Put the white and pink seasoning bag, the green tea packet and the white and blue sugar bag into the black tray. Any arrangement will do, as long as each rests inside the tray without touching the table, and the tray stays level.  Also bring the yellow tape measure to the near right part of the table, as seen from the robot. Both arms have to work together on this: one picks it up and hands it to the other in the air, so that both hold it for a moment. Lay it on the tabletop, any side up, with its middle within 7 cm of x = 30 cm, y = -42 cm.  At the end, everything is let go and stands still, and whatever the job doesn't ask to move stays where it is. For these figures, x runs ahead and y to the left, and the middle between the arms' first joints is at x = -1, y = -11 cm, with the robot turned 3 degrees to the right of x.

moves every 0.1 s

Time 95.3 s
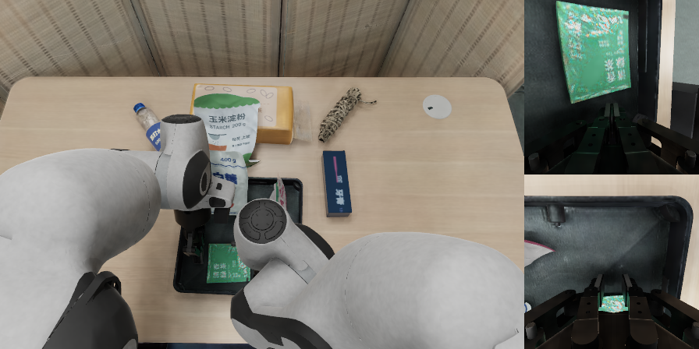C567 R500716288498600500494500400022e547566233 L465715290499582443494443418002e452572249

hold
hold
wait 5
R499489497500500500540 L500488499500500501540
R499477495500500500540 L500476496500500500540
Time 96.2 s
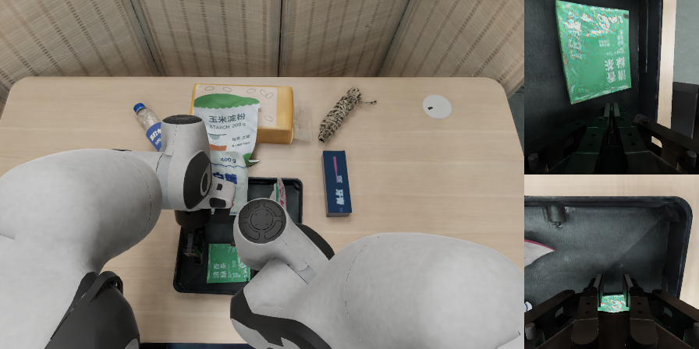C567 R499716288498600500494500400029e547565231 L465715290498582443494443418009e452571249

R500459492500500500540 L500458493500500500540
R501446489500501500540 L500441489500500500540
R503440487500499500538 L499431487500500501540
R505440486501499500527 L496428485501500502540
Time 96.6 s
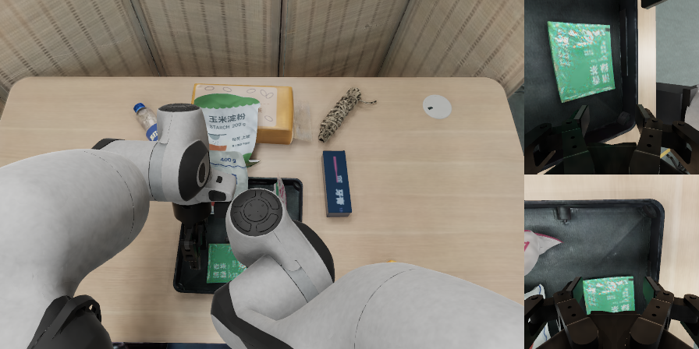C567 R498702286499600499492499400075e547559220 L467703290500581442493442419058e450567243

R505451487501498501516 L493439484501500503533
R504461489 L491451484501500503521
R503478492 L490469486501501503509
R501490494 L489482488501501504500
